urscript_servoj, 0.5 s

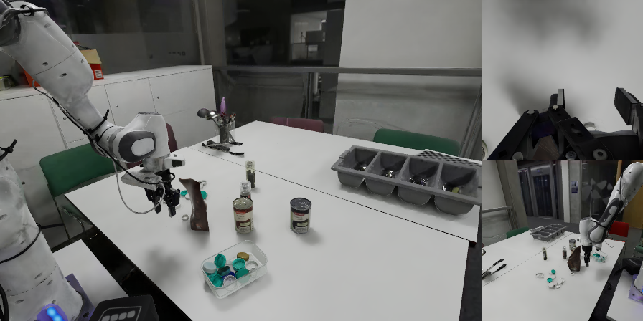R joints -7 -3 15 -156 0 150 -7, 377 51 118, -7 -3 -100, -29 96 -1, 57. Camera 30 -659 636, 66 63 -42, 67 -74 -6
servoj([-0.1152, -0.0477, 0.2637, -2.7310, -0.0052, 2.6206, -0.1245])
rq_move(89)

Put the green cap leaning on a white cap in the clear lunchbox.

servoj([-0.0329, 0.0327, 0.3449, -2.6098, -0.0483, 2.5220, 0.0169])
rq_move(91)
